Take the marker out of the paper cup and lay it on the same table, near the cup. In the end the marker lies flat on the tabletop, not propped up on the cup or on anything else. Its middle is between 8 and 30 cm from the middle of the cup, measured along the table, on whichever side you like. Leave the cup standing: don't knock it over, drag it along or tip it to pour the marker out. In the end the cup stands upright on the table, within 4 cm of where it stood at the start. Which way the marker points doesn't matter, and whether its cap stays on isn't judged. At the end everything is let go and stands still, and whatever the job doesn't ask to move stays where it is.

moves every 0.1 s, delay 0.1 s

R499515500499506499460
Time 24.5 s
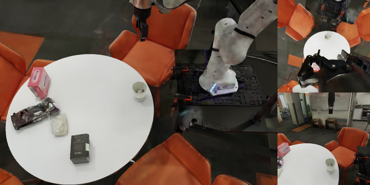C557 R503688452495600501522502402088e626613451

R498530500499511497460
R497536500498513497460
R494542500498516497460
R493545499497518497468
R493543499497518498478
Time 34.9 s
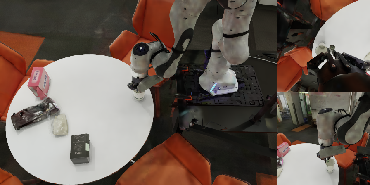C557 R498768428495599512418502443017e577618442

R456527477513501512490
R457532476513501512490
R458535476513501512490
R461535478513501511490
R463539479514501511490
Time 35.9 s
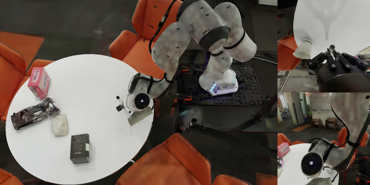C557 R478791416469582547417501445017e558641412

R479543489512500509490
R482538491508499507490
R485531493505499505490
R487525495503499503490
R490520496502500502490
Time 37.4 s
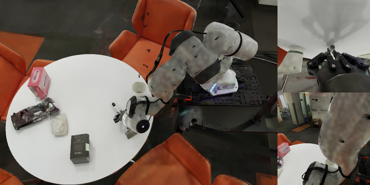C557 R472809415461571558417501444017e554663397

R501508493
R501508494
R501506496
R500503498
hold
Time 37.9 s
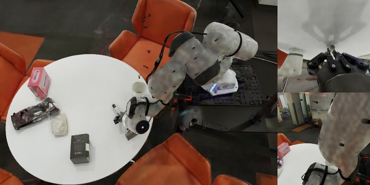C557 R472811413462573557416500445017e554664396

hold
hold
hold
hold
R501499500501499500522
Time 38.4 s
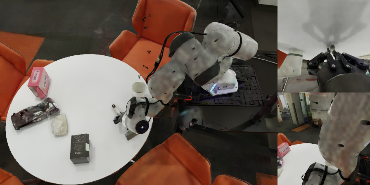C557 R472811413462573557417500445017e554664396

R501499500501500500522
R501499500501500500522
R501500501501500500514
R501500502501500500505
hold
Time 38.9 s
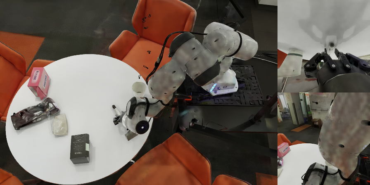C557 R472811413462573557417500444040e555664396

hold
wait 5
R502489498500500501517
R503479495500500501517
R507461491500500500540
R511444487499501500537
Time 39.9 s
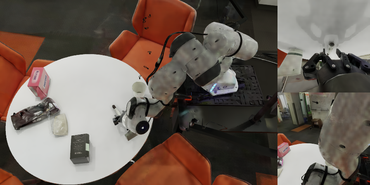C557 R471808412461572558417500444059e556661396

R515432486499501499529
R519426486499501499519
R519445492498501498510
R519466497498501498500
R516484502498501497500
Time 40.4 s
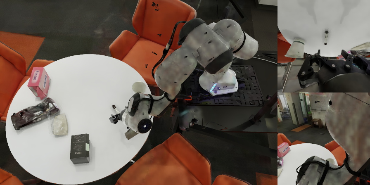C557 R473788406459571557418499443088e562649399

R513494504499501498500
R509497503
R507497502
R505496500
R504496499
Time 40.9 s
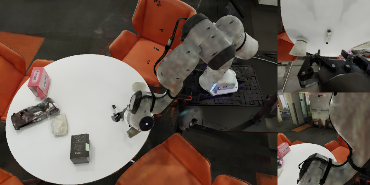C557 R475787408461572558417500444088e564646400

R503497498
R502499499
hold
hold
R499501501
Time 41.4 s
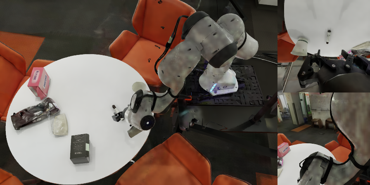C557 R476786407461572557417500444088e564644401

R498501500
R498501500
R498501500
R498501500
R498501499
R498500499
R498500499
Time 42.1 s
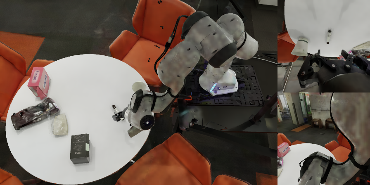C557 R476787407461573557417500444088e564644401

R498500499
R498500499
R498500499
R498500499
hold
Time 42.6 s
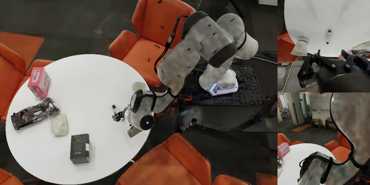C557 R476786407461572557417500444088e564644401

hold
hold
hold
hold
hold
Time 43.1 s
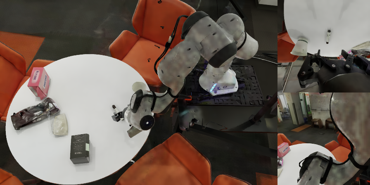C557 R476786407461572557417500444088e564644401

done
